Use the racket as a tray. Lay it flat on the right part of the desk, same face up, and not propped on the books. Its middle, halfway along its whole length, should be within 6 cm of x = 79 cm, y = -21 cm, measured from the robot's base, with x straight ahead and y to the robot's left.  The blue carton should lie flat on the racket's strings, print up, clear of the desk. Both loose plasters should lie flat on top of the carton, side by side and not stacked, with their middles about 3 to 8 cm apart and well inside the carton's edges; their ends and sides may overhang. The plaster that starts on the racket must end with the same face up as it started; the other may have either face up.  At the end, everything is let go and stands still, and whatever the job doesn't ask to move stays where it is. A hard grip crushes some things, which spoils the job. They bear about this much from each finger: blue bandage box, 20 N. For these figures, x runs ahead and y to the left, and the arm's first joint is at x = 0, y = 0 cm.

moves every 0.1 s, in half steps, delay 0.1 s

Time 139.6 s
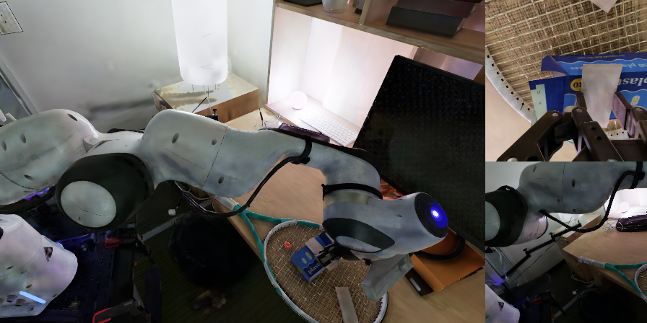C543 R556660330481594527416498446034e453569323

R503508516506494498490
R505506516506494498490
R503504516506494498490
R503504516506494498490
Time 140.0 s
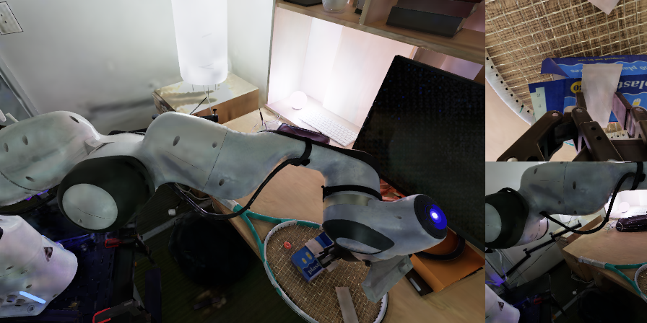C543 R556661330481594527416498446034e454570323

R503504516506494498490
R503504514504494498490
R501504510504494498490
R502502504
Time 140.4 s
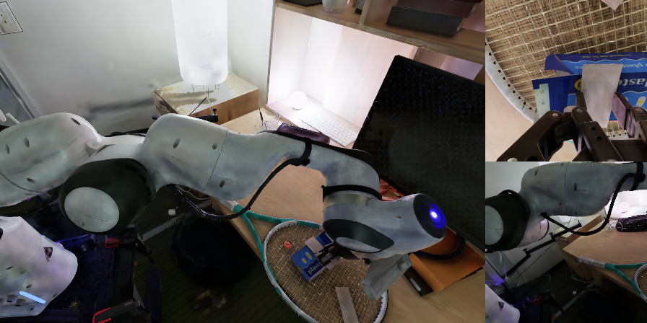C543 R557661332481594528417499444034e454571322

hold
hold
hold
hold
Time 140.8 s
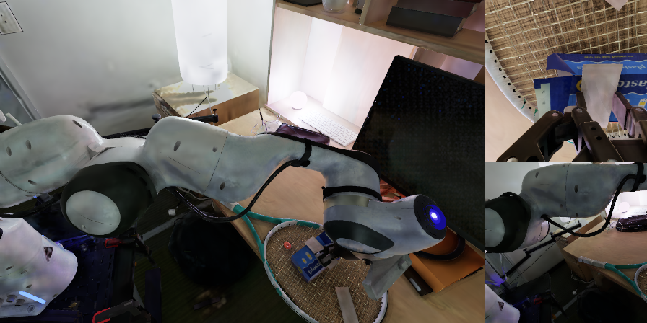C543 R557661332481594528418500443034e454572322

R500500504
R500500504
hold
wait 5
R498500500500502500514
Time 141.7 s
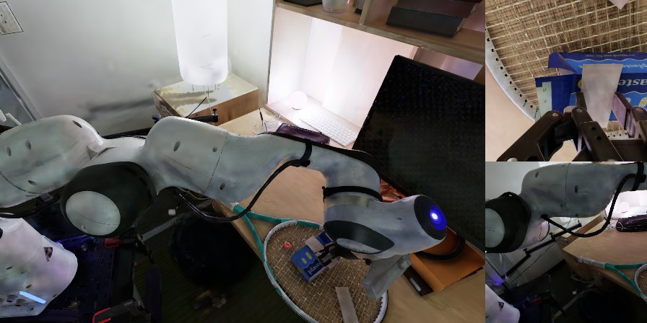C543 R557661332481594529418500443034e454572322

R498500500498502500512
R498500500498502500512
R498498498498502500506
R500478496
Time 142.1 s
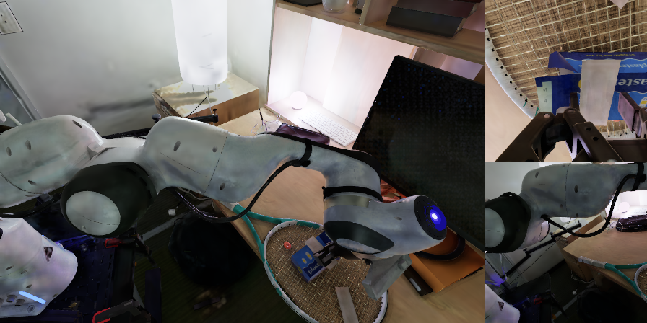C543 R557661333481594529418500443046e454571322

R500454496
R510440475492512495516
R515432455488522495516
R519446433482532493512
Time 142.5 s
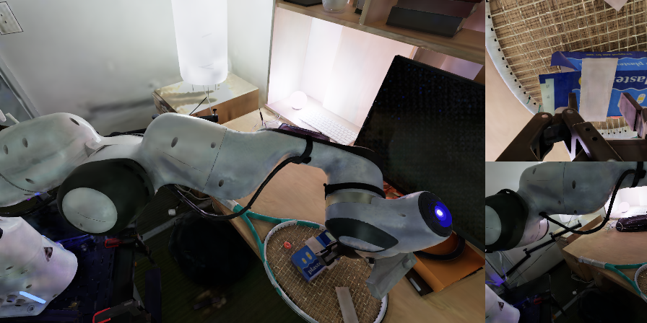C543 R559656330483595527416501445058e453569322

R524464422481540493500
R526484418479544492500
R526494418477546492500
R528504418475546492500
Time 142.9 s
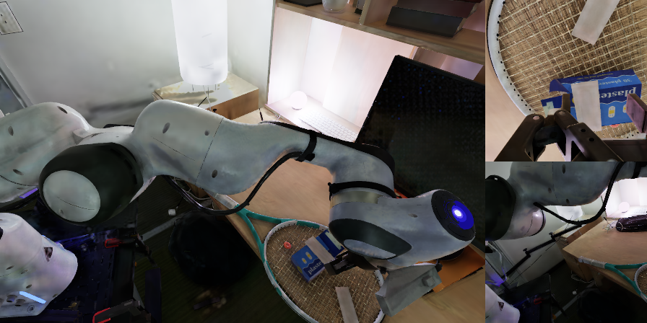C543 R563652317492597521407501462061e453564321

R530508420472546494500
R527526428472544496500
R527540436472540496500
R522544453476530496500
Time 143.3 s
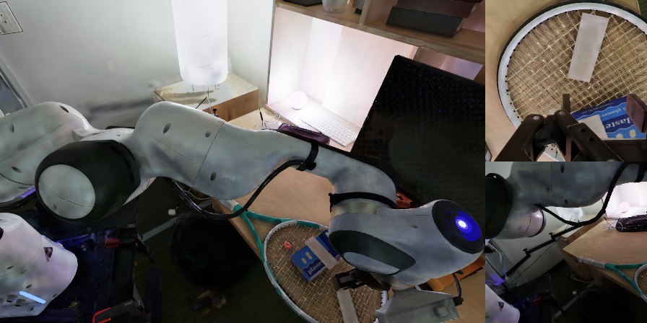C543 R566654306498599512401500483061e453565321

R518550471478524496500
R517546483480520499500
R515542489480518499500
R515538489482516499500
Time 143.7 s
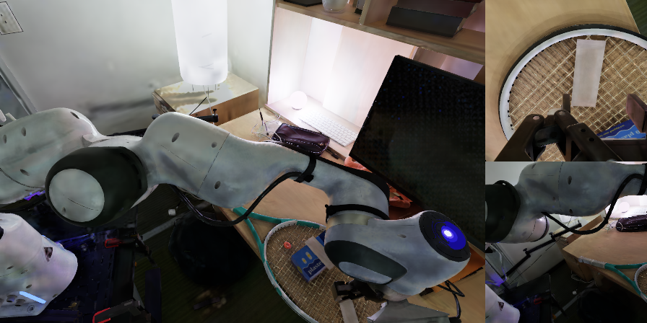C543 R567661303499600507400499494061e453568321

R515528491484512497500
R515522491486508497500
R515520493488504497500
R513518493490502497500
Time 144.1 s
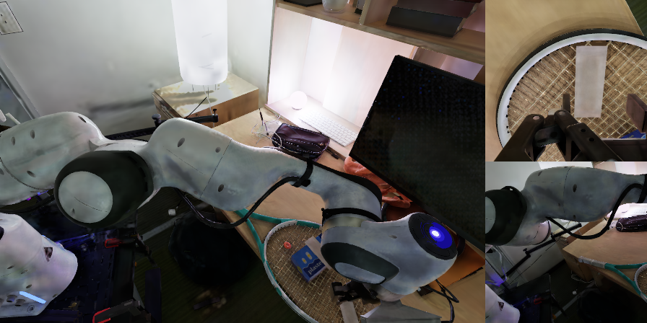C543 R567665302499600504400499498061e454571322

R512520495490502497500
R512522495490502497500
R514518495490502497500
R514512497490502497500e503520490
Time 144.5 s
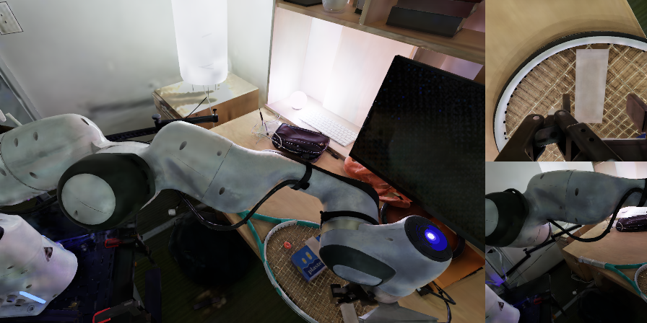C543 R567667302499600504400499498061e454572322

R514506497492502497500
R514504499494502498500
R514500499
R514498497496502498500
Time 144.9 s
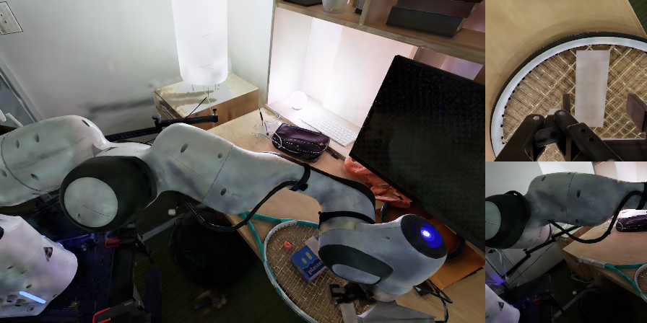C543 R567668302499600501400499498061e454573322

R512500497
R510502499
R506506498
R502506500
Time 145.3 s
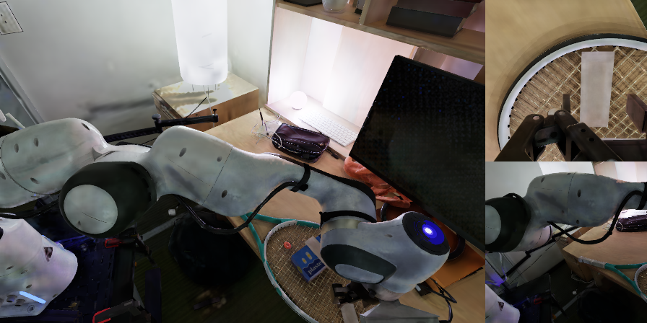C543 R569668301500600500400500499061e454574321

hold
hold
hold
hold
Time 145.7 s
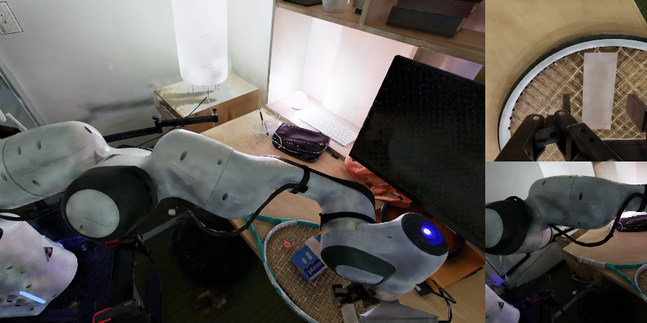C543 R569669302500600500400500499061e454575320

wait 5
R496506500
R496514502
R496520502
R494526502
R496526502
R500524502
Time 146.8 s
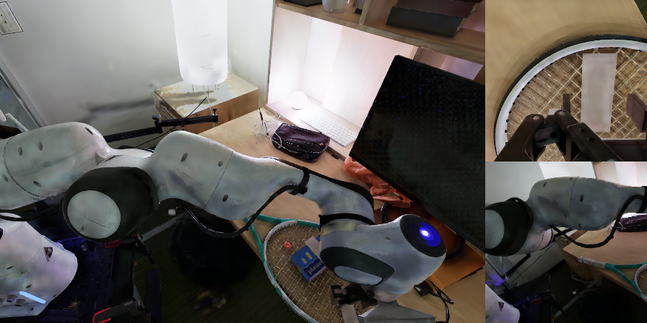C543 R568671301499600500400499499061e454576320

R502520502
R504516502
R502514504
R500514504
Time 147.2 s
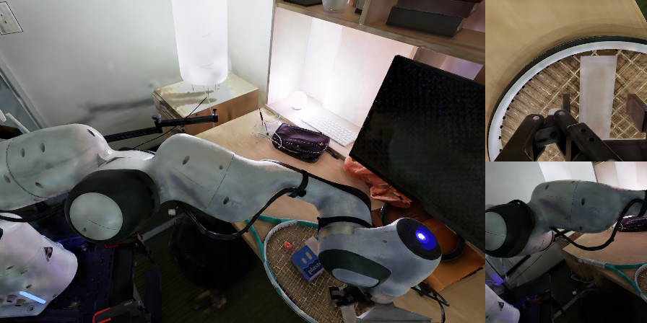C543 R568673301499600500400499498061e454577320

R500512504500500496484
R500510504500500498484
R498508504500498498488
R498506506
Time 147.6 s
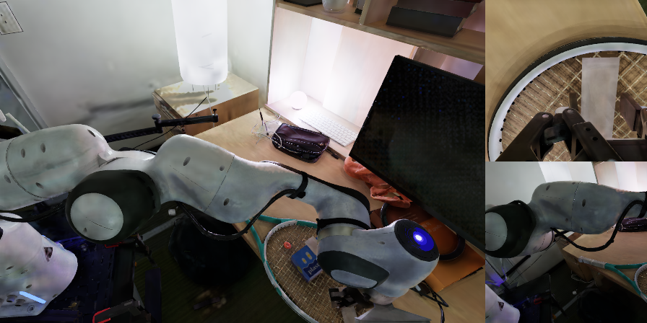C543 R568673301500600499400500499045e454577320

R498506506
R498506506
R496506506
R496506506
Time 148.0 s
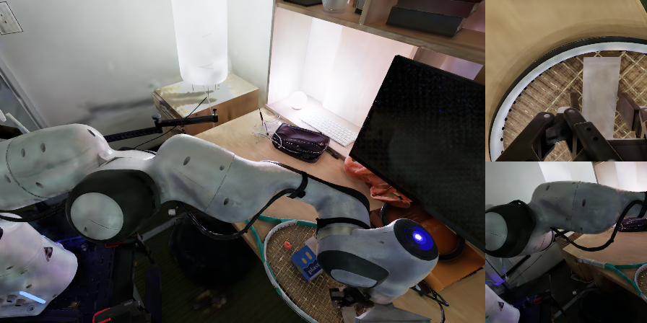C543 R569673301500600499400500499046e454576321

R494506504
R494506504
R494506504
R494506504502500502460
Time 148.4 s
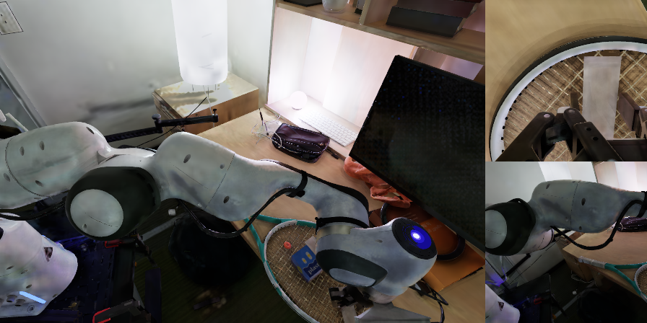C543 R569673301501600499400501498046e454576321

R494506504502500502460
R496508502502500502460
R498508502502500500466
R498508502502500500466
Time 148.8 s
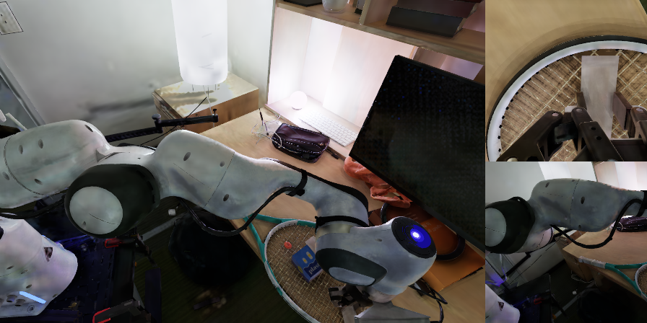C543 R568673302500600499400500498034e454575322

R498508502502500500466
R498508502
R498508502
R498508502
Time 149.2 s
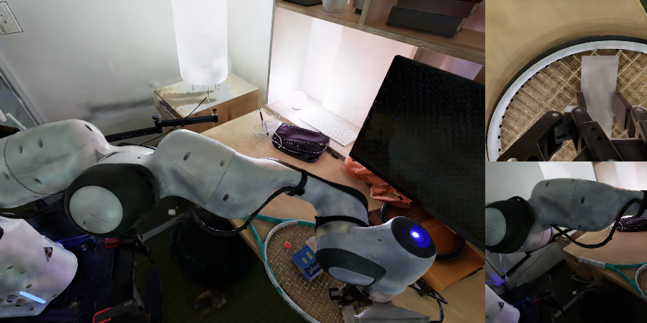C543 R568673302501600499400501498034e454574322

R498508502
R498490502
R498472502
R496430504502496502490
R494390506502490500490
R481378519502480500490
R462380529502472502490
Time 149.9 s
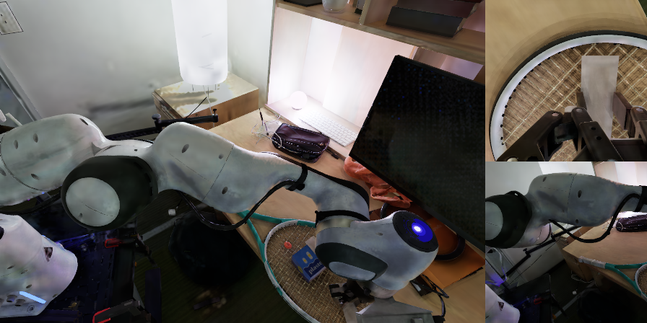C543 R568666303502600500400502493034e453568325

R441412544500464504490
R428440551498460504490
R422462552498458502490e453386543
R422472550498456502490e451392534
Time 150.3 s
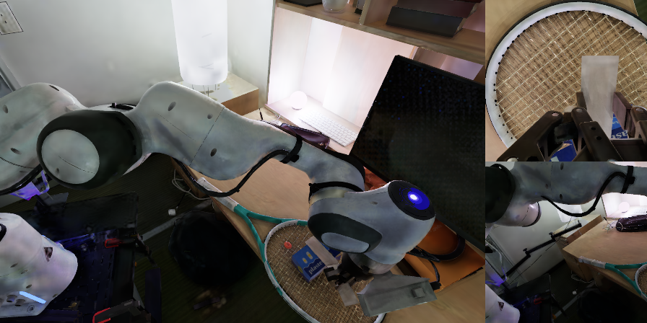C543 R561658313500600500403500474034e449555331

R424472550498456500490
R432468547500460498490
R452464530500472496490
R464470523500476496490
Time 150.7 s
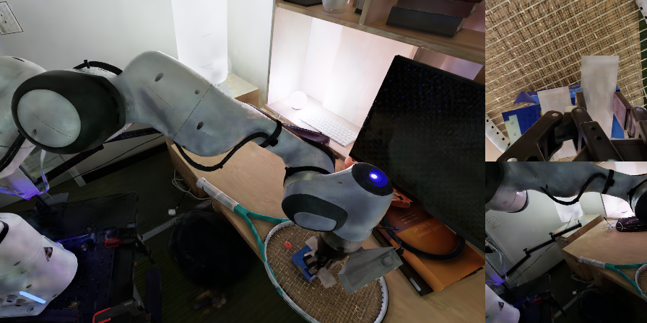C543 R550659322498600500411498454034e444545337

R475476514500480496490
R483480511500482496490
R491480507498486496490
R504482500498490494490
